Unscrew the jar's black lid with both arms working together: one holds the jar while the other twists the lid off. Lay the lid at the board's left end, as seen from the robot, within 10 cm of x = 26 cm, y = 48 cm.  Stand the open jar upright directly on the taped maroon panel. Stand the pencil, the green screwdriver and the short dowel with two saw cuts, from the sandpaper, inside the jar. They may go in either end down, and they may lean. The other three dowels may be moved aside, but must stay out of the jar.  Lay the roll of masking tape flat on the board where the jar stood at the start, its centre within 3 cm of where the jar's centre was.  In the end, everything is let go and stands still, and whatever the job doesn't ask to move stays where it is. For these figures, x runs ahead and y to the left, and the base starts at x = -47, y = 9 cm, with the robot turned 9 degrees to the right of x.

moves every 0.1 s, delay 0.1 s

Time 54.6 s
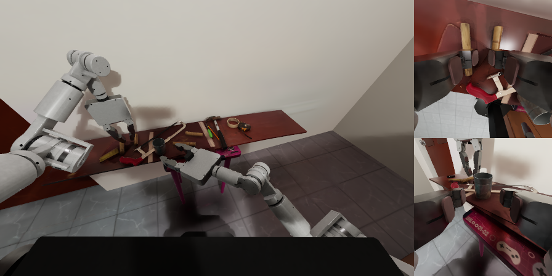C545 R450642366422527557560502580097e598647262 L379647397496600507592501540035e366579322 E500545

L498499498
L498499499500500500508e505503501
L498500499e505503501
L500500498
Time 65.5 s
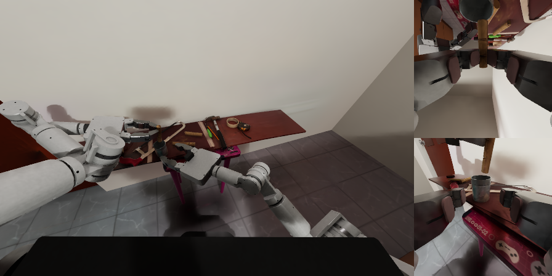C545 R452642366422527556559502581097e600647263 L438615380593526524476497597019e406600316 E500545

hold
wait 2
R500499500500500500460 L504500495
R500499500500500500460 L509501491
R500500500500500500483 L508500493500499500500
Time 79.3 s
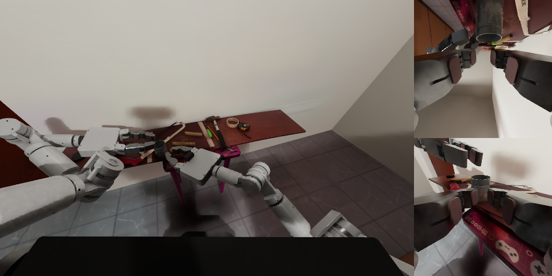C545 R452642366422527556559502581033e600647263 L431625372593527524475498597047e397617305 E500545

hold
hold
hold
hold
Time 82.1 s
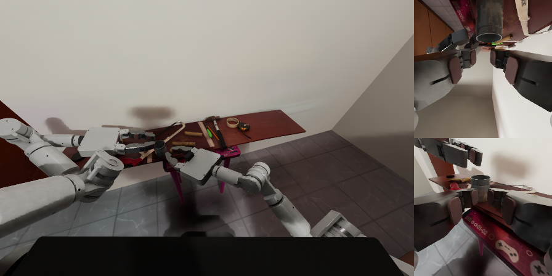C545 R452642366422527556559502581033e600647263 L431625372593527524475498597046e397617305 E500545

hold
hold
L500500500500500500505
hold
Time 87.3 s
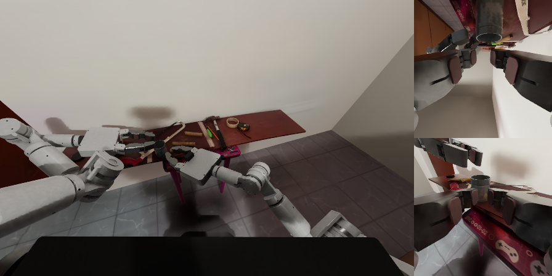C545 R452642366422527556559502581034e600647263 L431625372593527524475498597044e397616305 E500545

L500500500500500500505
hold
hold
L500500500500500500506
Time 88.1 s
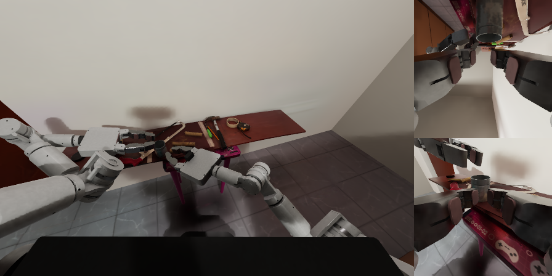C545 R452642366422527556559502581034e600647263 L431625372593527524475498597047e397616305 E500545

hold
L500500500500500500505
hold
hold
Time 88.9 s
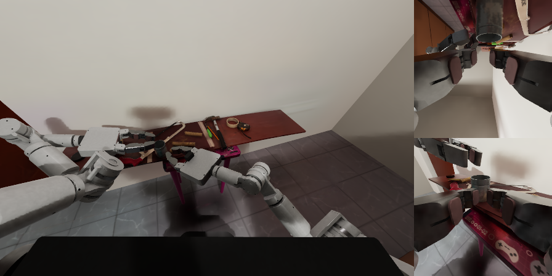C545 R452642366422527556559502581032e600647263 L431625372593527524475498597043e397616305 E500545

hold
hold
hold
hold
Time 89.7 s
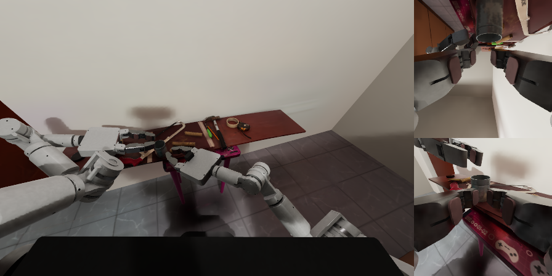C545 R452642366422527556559502581032e600647263 L431625372593527524475498597046e397616305 E500545

hold
L500500500500500500505
hold
hold
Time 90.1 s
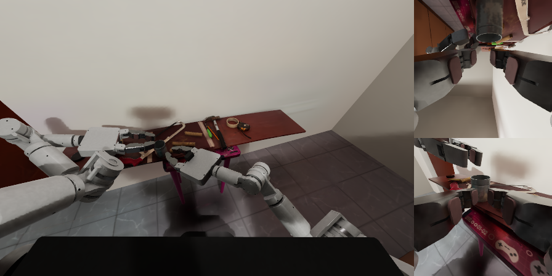C545 R452642366422527556559502581034e600647263 L431625372593527524475498597044e397616305 E500545

L500500500500500500505
hold
hold
L500499500500500500505
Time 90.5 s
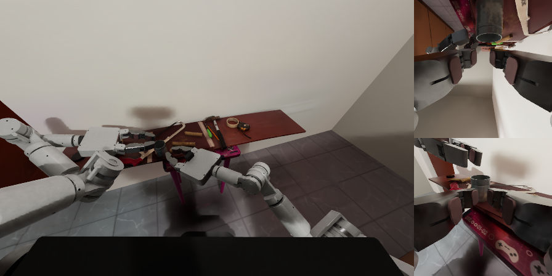C545 R452642366422527556559502581032e600647263 L431625372593527524475498597045e397616305 E500545

hold
hold
L500500500500500500505
hold
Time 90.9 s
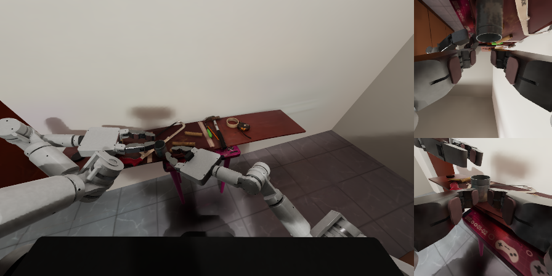C545 R452642366422527556559502581033e600647263 L431625372593527524475498597046e397616305 E500545

hold
L500500500500500500506
hold
hold
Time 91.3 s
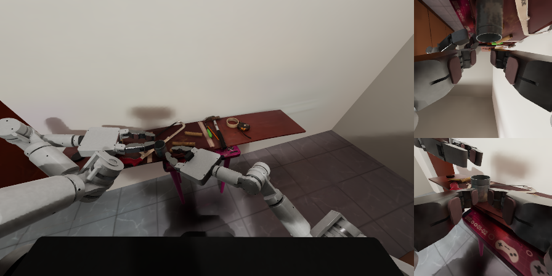C545 R452642366422527556559502581032e600647263 L431625372593527524475498597044e397616305 E500545

L500499500500500500505
hold
hold
L500500500500500500505
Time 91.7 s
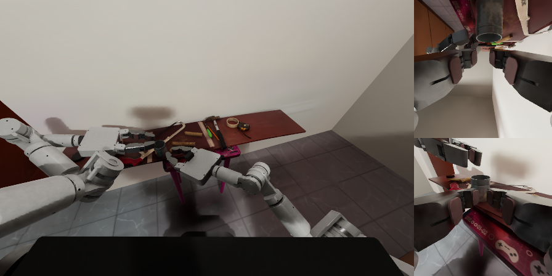C545 R452642366422527556559502581032e600647263 L431625372593527524475498597044e397616305 E500545

hold
hold
hold
hold
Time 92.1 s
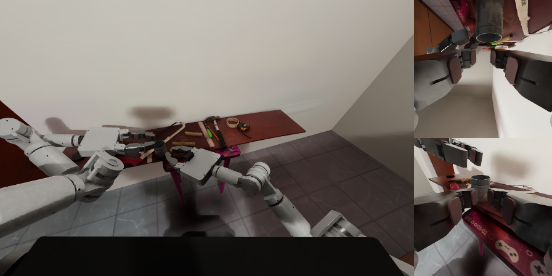C545 R452642366422527556559502581033e600647263 L431625372593527524475498597047e397616305 E500545

hold
hold
hold
hold
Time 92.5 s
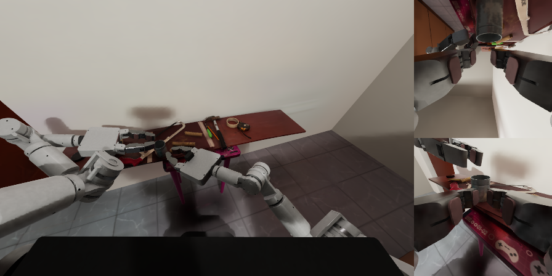C545 R452642366422527556559502581032e600647263 L431625372593527524475498597045e397616305 E500545

hold
hold
hold
hold
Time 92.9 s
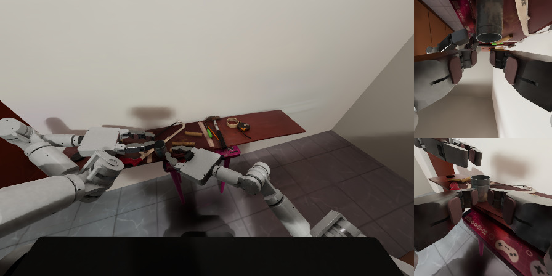C545 R452642366422527556559502581034e600647263 L431625372593527524475498597044e397616305 E500545

hold
hold
hold
hold
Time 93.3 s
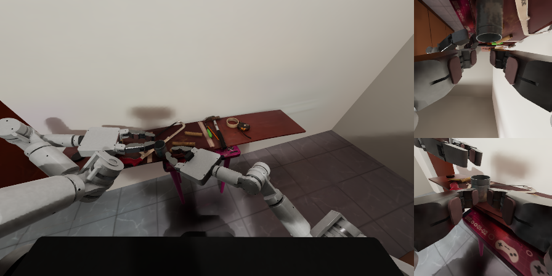C545 R452642366422527556559502581032e600647263 L431625372593527524475498597046e397616305 E500545

hold
hold
hold
hold
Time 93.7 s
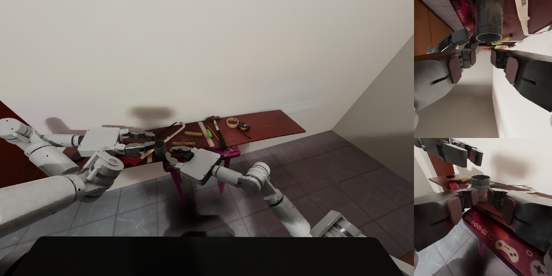C545 R452642366422527556559502581034e600647263 L431625372593527524475498597046e397616305 E500545

R502497503500501501500e501500499
R510489509499503505500e506501497 L500500500500500500505
R521477518499506511500e514502493
R533469527499509515500e521503488
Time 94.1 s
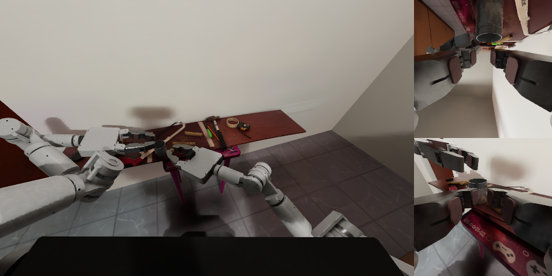C545 R454638369422523558561506579032e602647262 L431625372593527524475498597043e397616305 E500545

R547462533499511519500e526503485 L500499500500500500506
R561454535499512522500e531502482
R574451536499513524500e534501480
R586447534501514525500e536499479 L500500500500500500506
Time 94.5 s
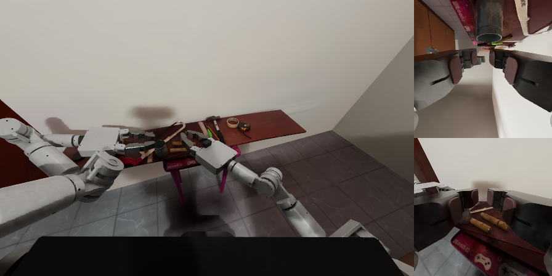C545 R476619383429501571568528568033e613648255 L431625372593527524475498597044e397616305 E500545

R595447528502514525500e537497477
R600447520503513524500e536495477
R601449513504512523500e535494477 L500500500500500500505
R597453506505511520500e532492480
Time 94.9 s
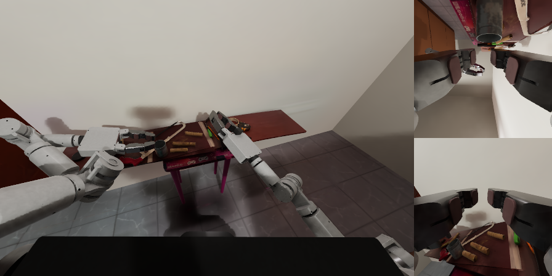C545 R516594393449474582565552556032e627647246 L431625372593527524475498597047e397616305 E500545

R588462502505509518500e530491483
R572469497505507515500e524492485
R553476495504505510500e517494488
R531487496502503506500e510496493
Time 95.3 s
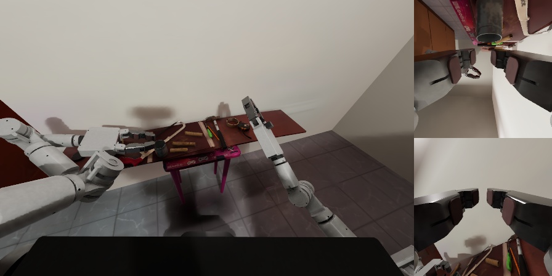C545 R550578393468457585557563553032e638644240 L431625372593527524475498597046e397616305 E500545

R511496499e504498497
hold
hold
hold
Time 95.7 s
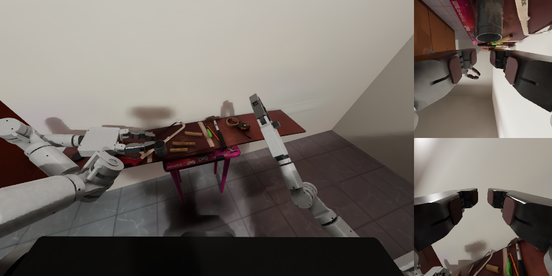C545 R556576392472455585555564553032e640644238 L431625372593527524475498597043e397616305 E500545

L500499500500500500505
hold
hold
L500500500500500500505
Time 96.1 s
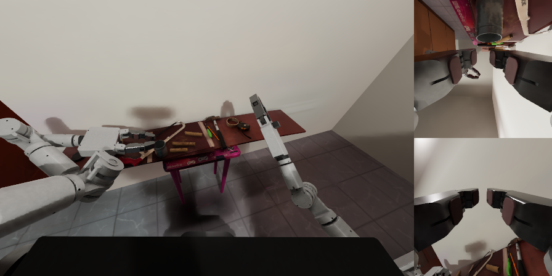C545 R556576392472455585555564553032e640644238 L431625372593527524475498597045e397616305 E500545

hold
hold
L500500500500500500506
hold
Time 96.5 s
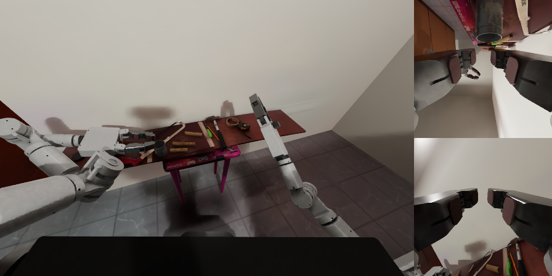C545 R556576392472455585555564553033e640644238 L431625372593527524475498597047e397616305 E500545

hold
L500499500500500500506
hold
hold
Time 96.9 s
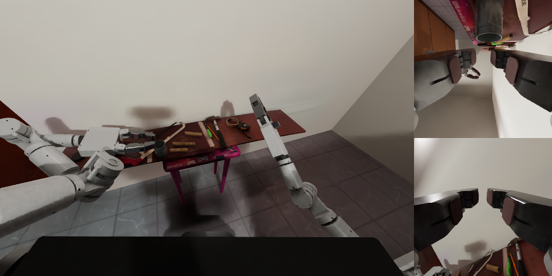C545 R556576392472455585555564553032e640644238 L431625372593527524475498597044e397616305 E500545

L500500500500500500505
hold
hold
L500500500500500500507
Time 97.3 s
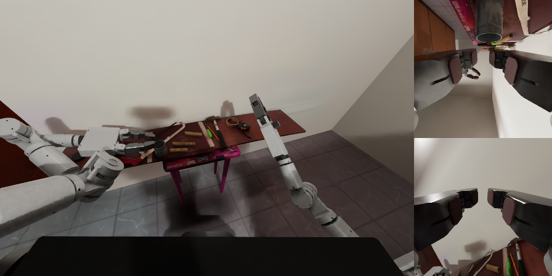C545 R556576392472455585555564553034e640644238 L431625372593527524475498597044e397616305 E500545

hold
hold
L500500500500500500505
hold
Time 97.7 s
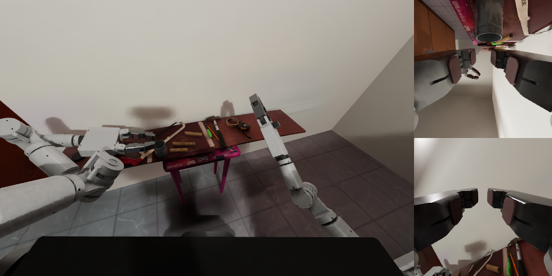C545 R556576392472455585555564553033e640644238 L431625372593527524475498597048e397616305 E500545

hold
L500499500500500500506
hold
hold
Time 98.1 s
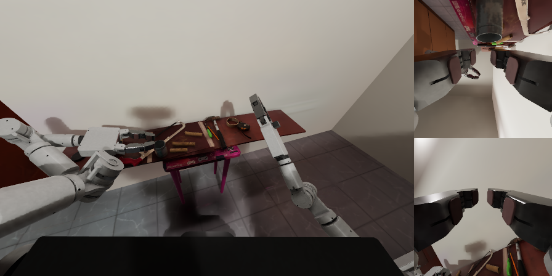C545 R556576392472455585555564553033e640644238 L431625372593527524475498597044e397616305 E500545

L500500500500500500505
hold
hold
L500500500500500500505
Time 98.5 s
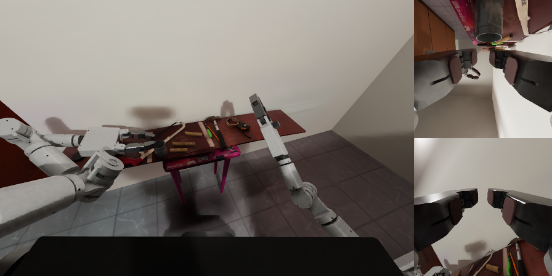C545 R556576392472455585555564553032e640644238 L431625372593527524475498597044e397616305 E500545

hold
hold
hold
hold
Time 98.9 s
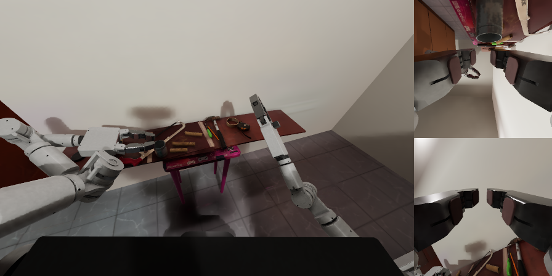C545 R556576392472455585555564553032e640644238 L431625372593527524475498597047e397616305 E500545

hold
hold
hold
hold
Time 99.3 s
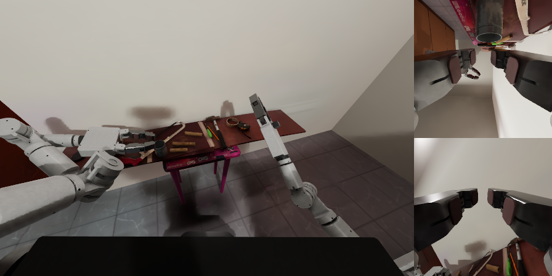C545 R556576392472455585555564553033e640644238 L431625372593527524475498597046e397616305 E500545

hold
hold
hold
hold
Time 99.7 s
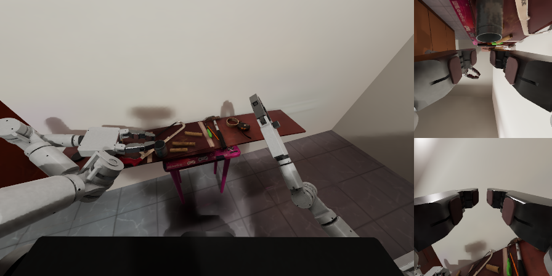C545 R556576392472455585555564553032e640644238 L431625372593527524475498597044e397616305 E500545

hold
hold
hold
L500499500500500500505
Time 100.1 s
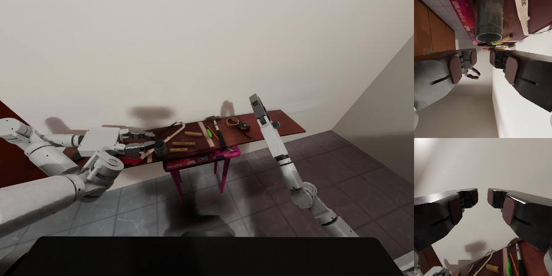C545 R556576392472455585555564553034e640644238 L431625372593527524475498597045e397616305 E500545

hold
hold
L500500500500500500506
hold
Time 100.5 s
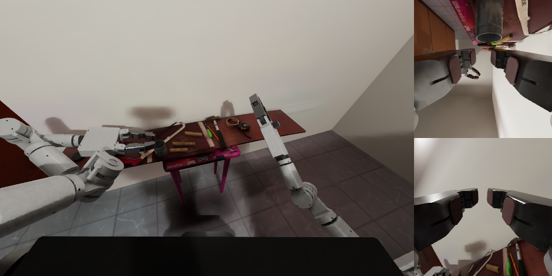C545 R556576392472455585555564553032e640644238 L431625372593527524475498597047e397616305 E500545

hold
L500500500500500500506
hold
hold
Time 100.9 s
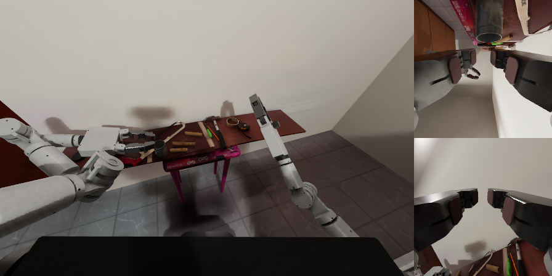C545 R556576392472455585555564553034e640644238 L431625372593527524475498597044e397616305 E500545

L500499500500500500506
hold
hold
L500500500500500499506
